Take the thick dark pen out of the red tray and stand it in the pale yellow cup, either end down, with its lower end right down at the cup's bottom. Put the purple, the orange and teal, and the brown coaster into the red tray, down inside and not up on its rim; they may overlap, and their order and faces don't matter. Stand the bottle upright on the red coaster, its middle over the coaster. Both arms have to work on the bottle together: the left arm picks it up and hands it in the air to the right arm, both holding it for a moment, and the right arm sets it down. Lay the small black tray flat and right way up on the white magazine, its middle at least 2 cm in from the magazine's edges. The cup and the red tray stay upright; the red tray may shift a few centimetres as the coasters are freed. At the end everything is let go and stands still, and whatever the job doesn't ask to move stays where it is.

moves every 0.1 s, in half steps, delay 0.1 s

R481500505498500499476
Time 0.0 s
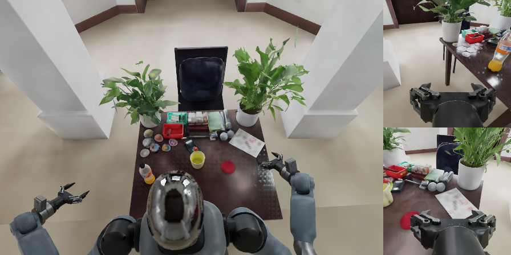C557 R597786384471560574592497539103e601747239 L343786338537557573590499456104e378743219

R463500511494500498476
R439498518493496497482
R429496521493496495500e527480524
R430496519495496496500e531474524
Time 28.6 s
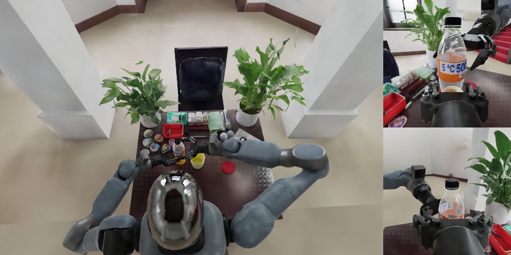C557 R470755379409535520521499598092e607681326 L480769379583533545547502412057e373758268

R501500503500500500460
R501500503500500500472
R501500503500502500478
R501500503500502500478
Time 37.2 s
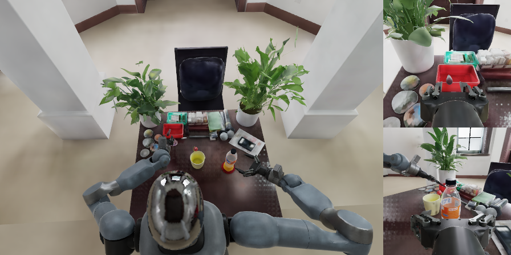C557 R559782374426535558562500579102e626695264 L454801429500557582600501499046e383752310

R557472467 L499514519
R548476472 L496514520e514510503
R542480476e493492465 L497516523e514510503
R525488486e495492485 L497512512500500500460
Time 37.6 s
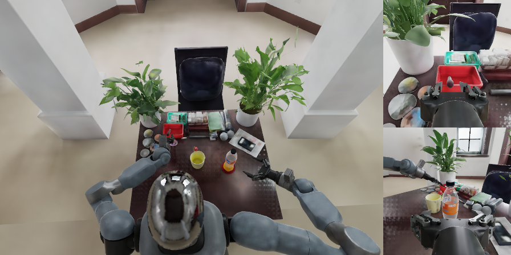C557 R569777367426535558562500579102e625696252 L454804434500557582600502498046e385752311

R512496498 L497506503500500500460
R502496501 L497502501500500500464
R501496503 L496502498500500500482
L496502498500500500482
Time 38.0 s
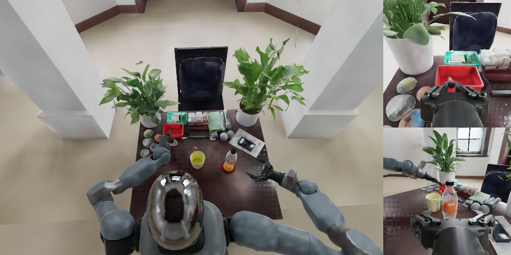C557 R571777366427535558562499578102e624695251 L454805435501557582600501499018e386753311

L496502498499500502482
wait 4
L500482496
L499462493
L502442494
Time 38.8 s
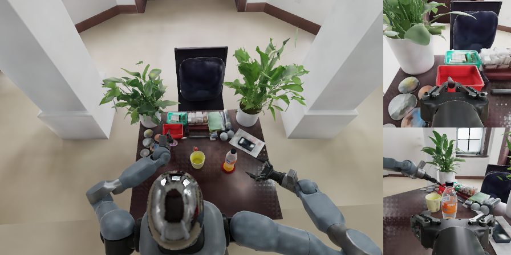C557 R571776366427535558562499578102e624695251 L453803433500558582600503499018e386752311

L504436495
L506444496
L503456497
L503464499
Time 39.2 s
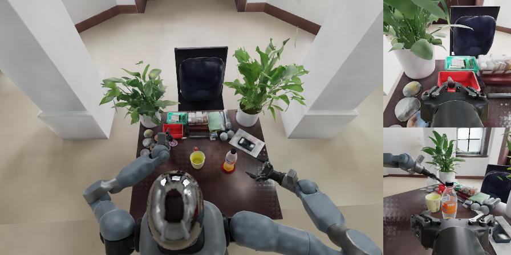C557 R571776366427535558562499578102e624695251 L453794432500558582600502499018e384750312

L501470498
L503474499
L500476500
L502478501
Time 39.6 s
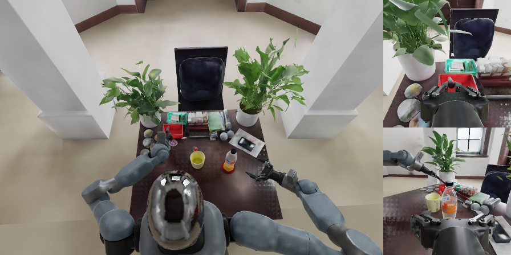C557 R571776366427535558562499578102e624695251 L453790431500558582600502498018e383749312

L499478502
L502480501e492484510
L499480502e490482509
Re498510495 L501486503
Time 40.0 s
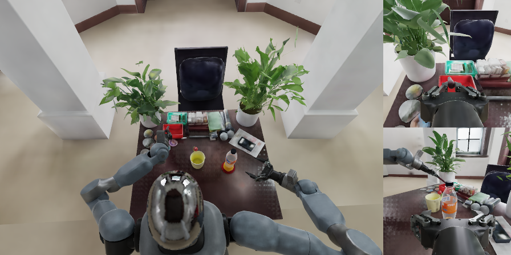C557 R571776366427535558562499578102e624695250 L453787431500558582600502499018e382748313

Re499510493 L502492501
L502496501
R499504497 L502496501
L501496503
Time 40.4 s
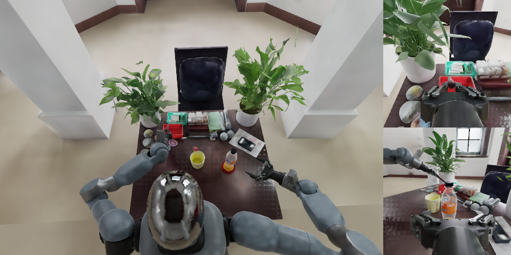C557 R571776366427535559562499578102e624696250 L453786431500557582600502498018e381747313

L501496503
L502496501
hold
hold
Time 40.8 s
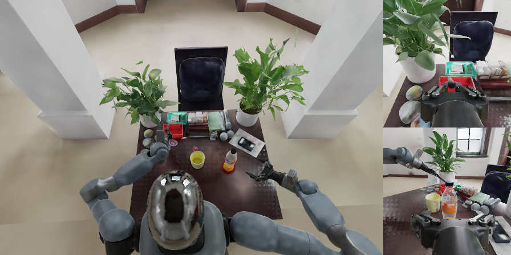C557 R571776366427535558562499578102e624696250 L453785431500557582600502499018e381747313

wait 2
L506484491496506498490
L512468481494512500490
L520438467488522502490
L535424452483530504490e463434517
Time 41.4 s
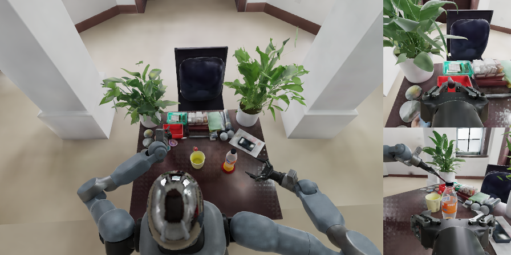C557 R571776366427535558562499578102e624696250 L455782427505561579600502492018e379744314

L549414444483530504490e473428530
L560426434480530507490
L561454436483522506490
L555468449487514505490
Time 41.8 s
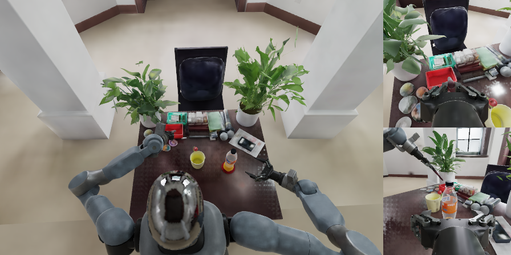C557 R571776366427535558562499578102e624696250 L465769415518573566596502472018e375732319

L556484447485514505490e512444544
L536486469492510503490e506448533
L535492471493506506490
L548500457487506505490
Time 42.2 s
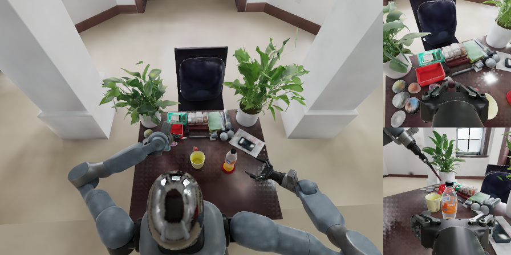C557 R571776366427535558562499578102e624696250 L474765406520579558594502465018e377723326

L562494450487510505490e533454546
L536496469491506505490e517444533
L535494471493506506490
L544500460489506506490
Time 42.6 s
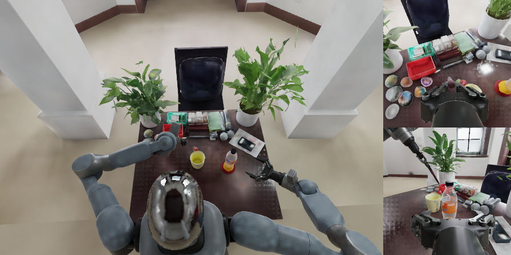C557 R571776366427535558562499578102e624696250 L483765398520584550592502461018e382715334

L556498452487508505490e542448541
L535498471492504503490e525440530
L531502476494504504490
L544518462487506505490
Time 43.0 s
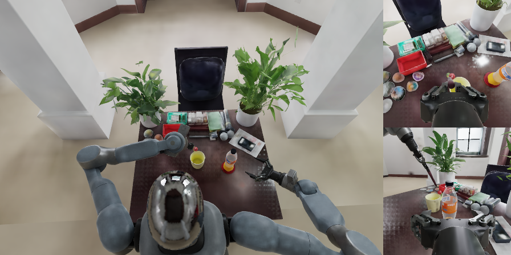C557 R571776366427535558562499578102e624696250 L492765390519588543590501457018e389707340

L556520452486508507490e553458535
L529512477492504503490e530446521
L508530501
L499560508
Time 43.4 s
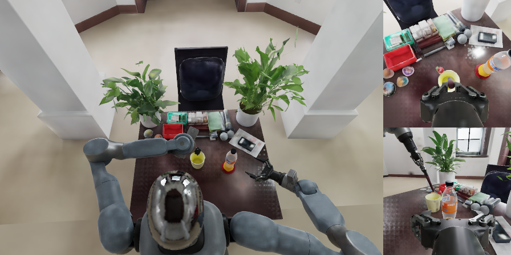C557 R571776366427535558562499578102e624696250 L501768383519591536588501453018e396701345

L502582496e511508505
L504556495e510482506
L498546504
L501548509
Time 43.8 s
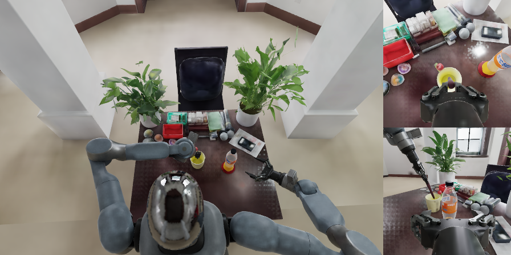C557 R571776366427535558562499578102e624696250 L501780383518592536589500453018e397701345

L500558500
L502544501e513500505
L502534501e512492507
L498526504
